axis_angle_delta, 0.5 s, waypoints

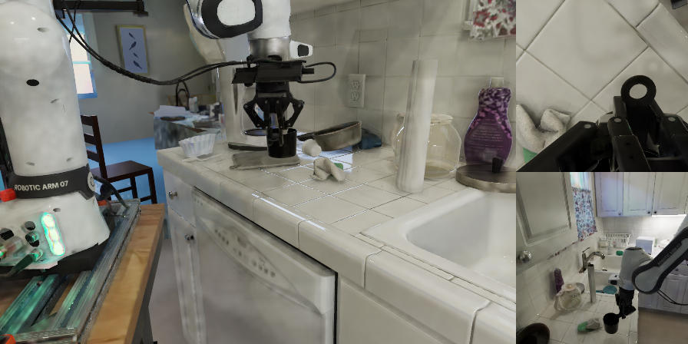R 415 144 123, 6 12 -99, -93 37 -1, 21. Camera 264 -629 282, 13 95 -28, 99 -15 -4

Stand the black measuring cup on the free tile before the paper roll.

position: 13.7 -12.3 -1.1; rotation: 0.04 0.29 0.96 1.5; gripper: 0.0
